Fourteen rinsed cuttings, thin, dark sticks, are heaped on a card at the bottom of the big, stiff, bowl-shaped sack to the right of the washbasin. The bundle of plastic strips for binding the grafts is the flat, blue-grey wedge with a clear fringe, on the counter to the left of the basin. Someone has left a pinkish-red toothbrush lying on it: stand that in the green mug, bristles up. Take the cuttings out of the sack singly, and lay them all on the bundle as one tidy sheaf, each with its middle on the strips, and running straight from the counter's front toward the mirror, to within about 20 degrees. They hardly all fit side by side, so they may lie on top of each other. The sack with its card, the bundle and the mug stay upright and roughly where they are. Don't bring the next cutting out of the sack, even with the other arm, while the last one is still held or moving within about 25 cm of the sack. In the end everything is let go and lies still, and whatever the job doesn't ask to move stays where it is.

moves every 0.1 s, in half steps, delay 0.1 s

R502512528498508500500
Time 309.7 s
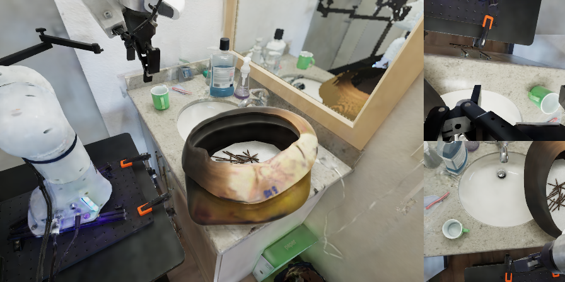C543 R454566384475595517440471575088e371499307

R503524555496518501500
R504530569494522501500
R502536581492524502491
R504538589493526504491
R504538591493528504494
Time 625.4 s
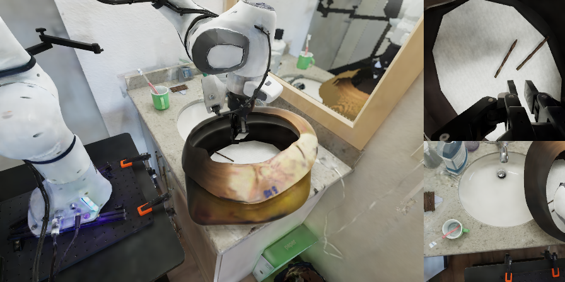C543 R522609365498600499489501599016e424484339

R527502503
R527502503
R523502501
R517502503
R513500503
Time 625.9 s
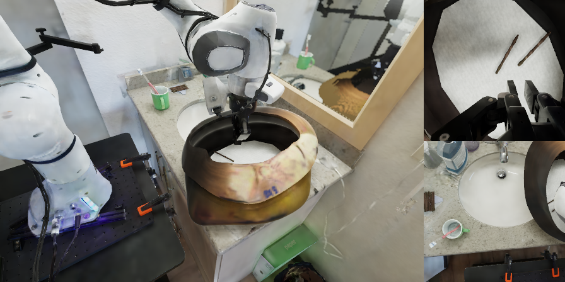C543 R524609364500600499490501599016e424484339

R509498506
R505498505
R501498504
hold
R496500503
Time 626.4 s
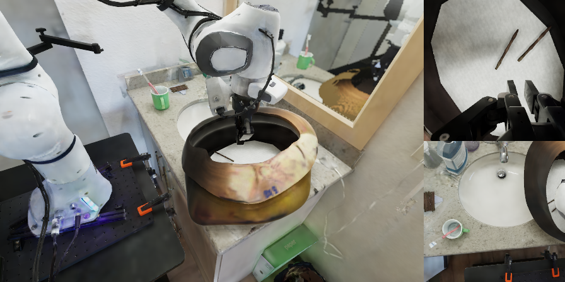C543 R526609365500600500490500600016e426484340

R496500503
R496500501
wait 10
R497518496500516500500
R498536492500532500500
R498556488500546500500
R501568485500554498500
R503574485499556496506
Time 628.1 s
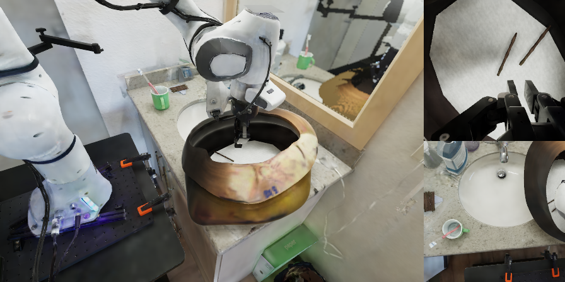C543 R525613364498600500503500600016e428484341

R503576483499558496506
R503578487499548496505
R506574489499536496500
R507568493499524496500
R507558494499518496500
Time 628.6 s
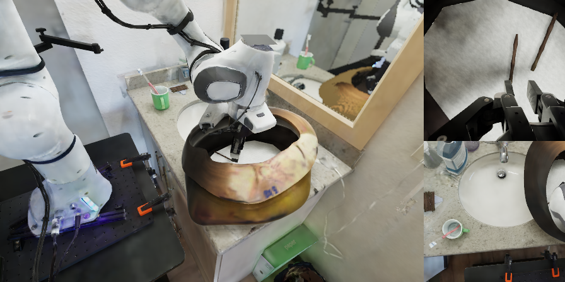C543 R525626362498600500530500595023e435487345

R507540496499514496500
R505532497499510496500
R504526499499508496500
R504524501501508496500
R504526501501506496500
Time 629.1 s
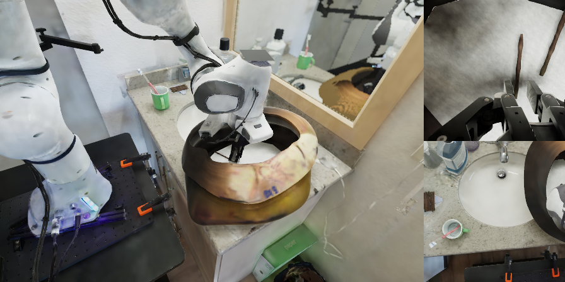C543 R525633361498600500534501594023e440489348

R504522501501506496500
R502520502
R503520504
R501518504
R501518504
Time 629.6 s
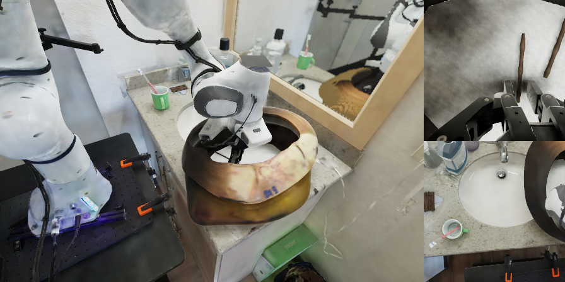C543 R525636361498600500536501593023e442490349

R501514504
R501512504
R503508504
R503506504
R502506502
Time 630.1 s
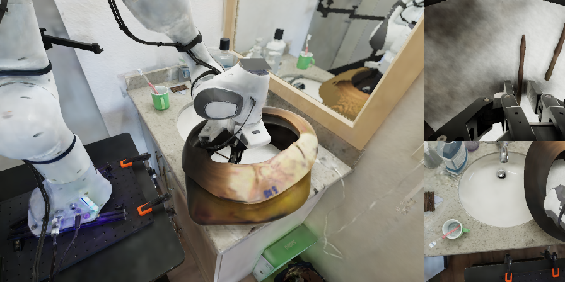C543 R525637361498600500536501593023e443490350

R502506502
R500506502
R498504500
hold
R496502501
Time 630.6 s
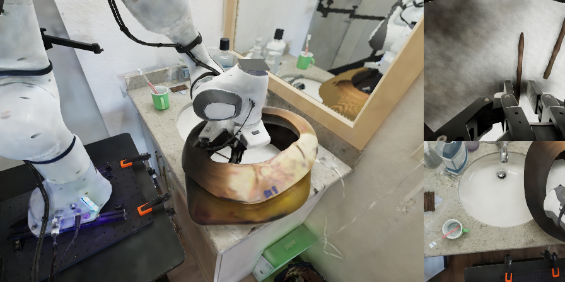C543 R526638361500600500536500593023e443491349

R496502501
R496502501500500500478
R496502501500500500478
R496502501498500500481
R494502501498500500491
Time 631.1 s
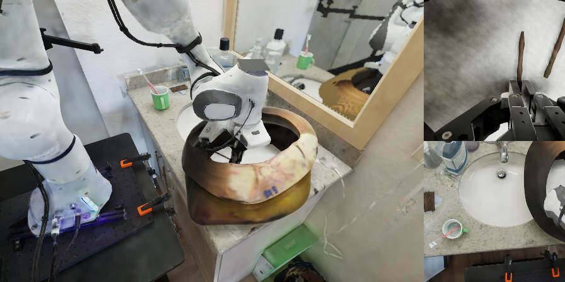C543 R526638361500600500537500593007e443491349

R494502501
R494502501
R494502501
R494502501
R494502501
R494502501
R494502501
R494476501
R494450501
R495416505498492500496
R495388505498484500496
R495382505498470502496
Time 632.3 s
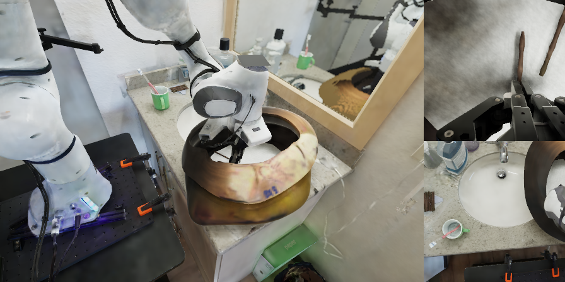C543 R526634362500600500534500594005e441489348

R495388505498460502496
R497400505498452502496
R496410503498446500496
R498418502496446501496
R498420502496446501496
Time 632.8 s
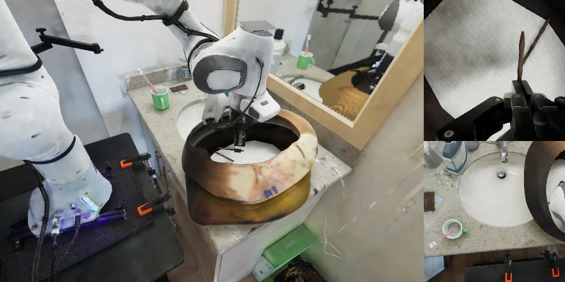C543 R526618365501600502510498599005e430485342

R500440500496462503496
R499456496496476503496
R500472492495488503496
R500480490495492503496
R502482489494494501496
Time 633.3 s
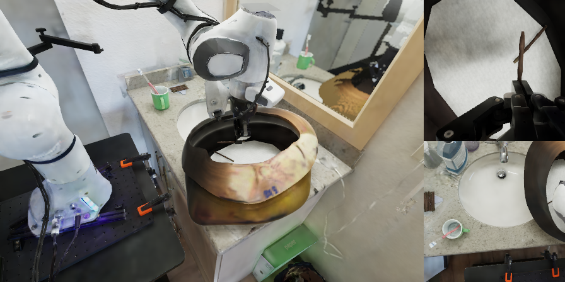C543 R526611366501600502492498600005e426484340

R502480489494494501496
R502482491
R501486494
R501492496
R499498496
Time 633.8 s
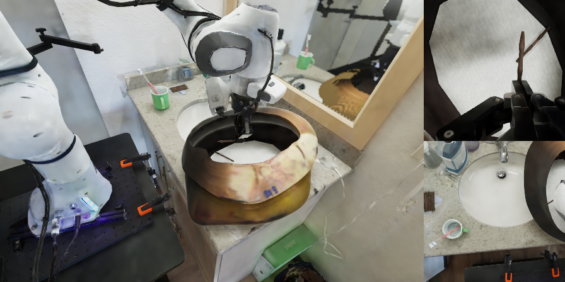C543 R526609365500600500489500599005e426484340

hold
hold
hold
hold
R495470507500498500496
R493436514500494500496
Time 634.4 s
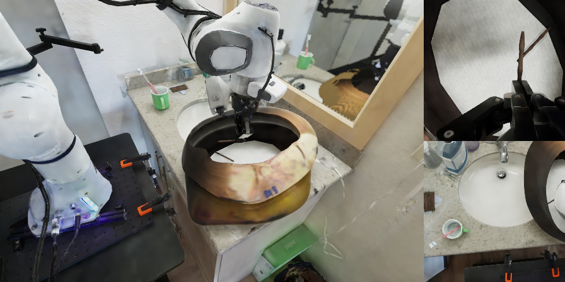C543 R526609365500600499489501599005e425484340

R483416538502492500496
R476408562502490500496
R465434581502490500496
R461462590500490498496
R467486576
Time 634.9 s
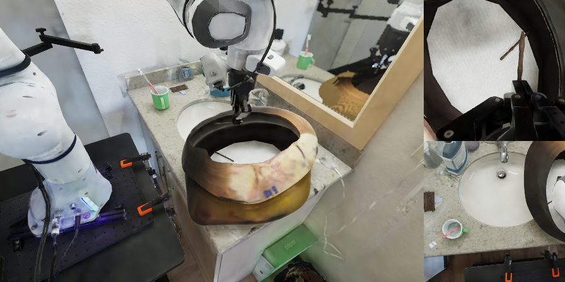C543 R522596374499600500482499598005e418483337

R467500576498496500496
R465506577498496500496
R467508568
R466510574500498500496
R463514579500498500496
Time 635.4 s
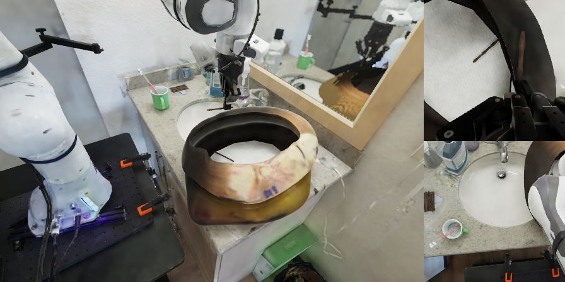C543 R516594388500600500476500597005e417483338

R467516570
R465522579502500502496
R464526583502498502496
R469526578
R470528586504500501496
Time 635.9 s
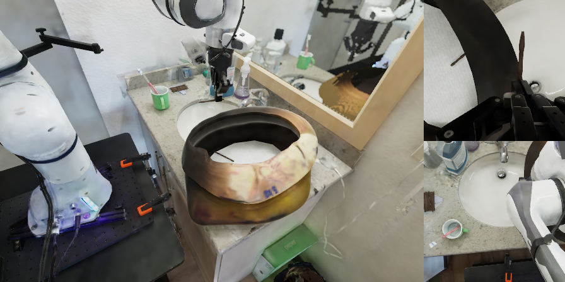C543 R509595400500600498472502596005e417483340

R470530592504500501496
R477528586
R476530593504500501496
R475532599506500501496
R480530590506500501496
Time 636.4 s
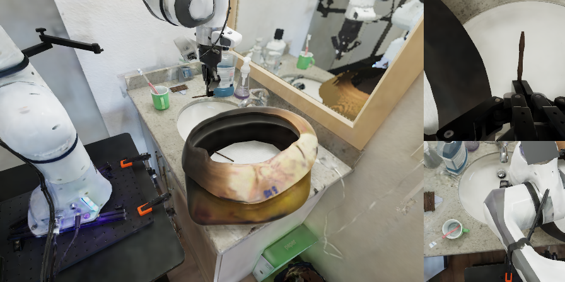C543 R503598413501600497468503595005e418483344

R476532595507500503496
R475534597505502503496
R473536599505502503496
R471540606505500503496
R469542608507500503496
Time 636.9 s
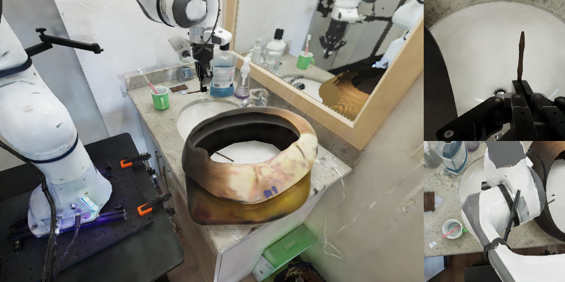C543 R497602426501600497464503593005e421484350

R469542610507500503496
R478536590505502503496
R478536590505502503496
R476536595505502503496
R472540602505500503496
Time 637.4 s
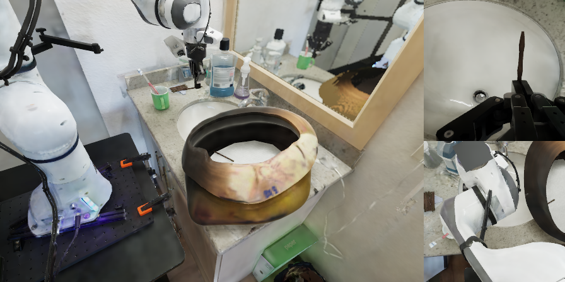C543 R491607440501600498461503592005e425486357

R477536586
R475538589505500503496
R476538593
R472540602504500501496
R477536586
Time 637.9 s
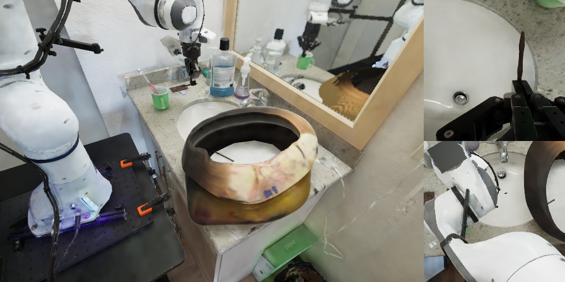C543 R485611454501600498458502591005e428489365

R475540589502500502496
R476542593502498502496
R474544601
R478538584502500502496
R477540586502500502496
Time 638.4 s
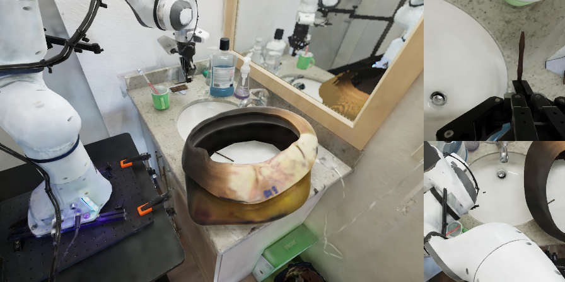C543 R479615467500600499455501589005e431493373

R475540589502498502496
R471542598
R474538583500500502496
R472542585500500502496
R474544583500500502496
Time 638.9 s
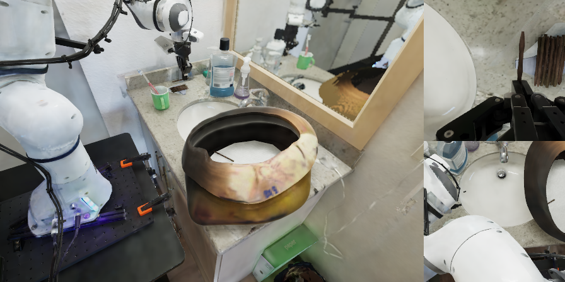C543 R474619481501600500452501587005e433499382

R474544581500500502496
R477540568
R484546552
R490548539
R493550528499504504496
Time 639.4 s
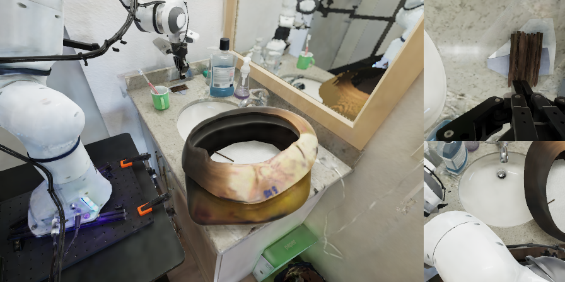C543 R470624491502600500449501586005e434504389

R495546526
R495542524
R495538524
R493536524
R493536524
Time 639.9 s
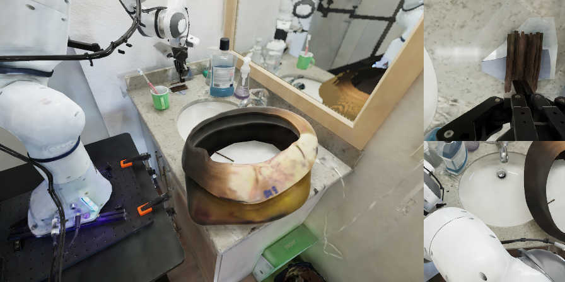C543 R469629493501600499449501586005e435508392

R493536524
R494532522
R496526521
R498522519
R498518519
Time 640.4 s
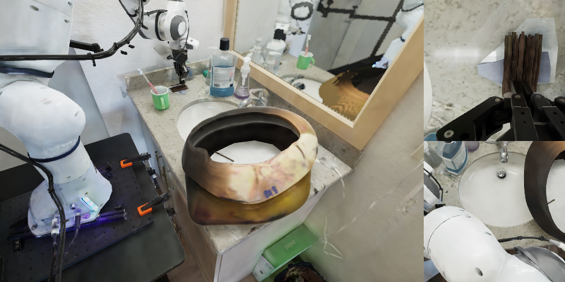C543 R469631493500600498449502586005e435510394

R497518517
R497518517
R497518515
R496514511
R497508507
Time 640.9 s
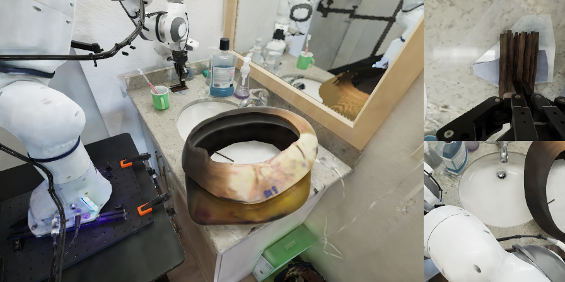C543 R468633495500600499450501587005e436511395

hold
R502496500
R504494497
R501496496
R499498496
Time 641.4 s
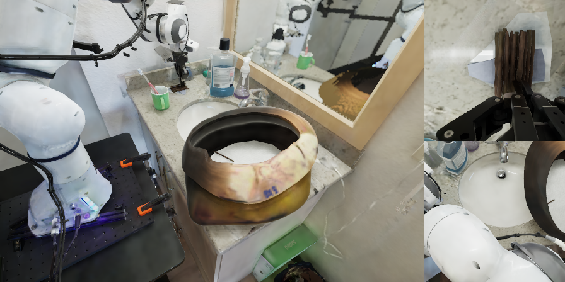C543 R468634496500600500451500587005e436512395

R497498496
R497498496
R499498496
R499498494
R499498494
R499498494
R499498494
R499498494
R499498494
R499498494
R499498494
R499498494
R499498496500498500514
R499498496500498500512
R500498498500498500510
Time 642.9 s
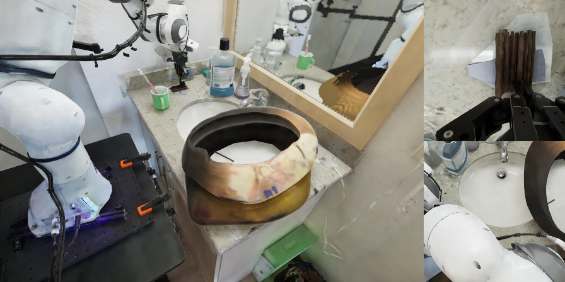C543 R468634496500600500451500587011e436512395

hold
hold
hold
hold
hold
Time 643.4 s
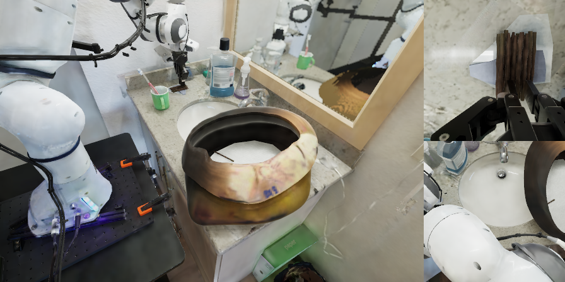C543 R468634496500600500451500587017e436511395

hold
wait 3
R504466497
R505432493
R511406473500494500500
R516394456500488500500
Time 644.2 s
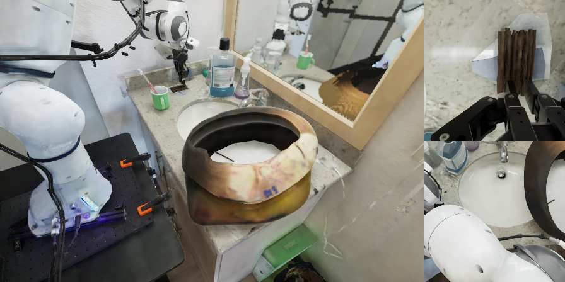C543 R469630495500600500450500586017e436509393

R521414432500480502500
R522438416499474504500
R519462412499472504500
R517474411501472504500
R515476411501470506500
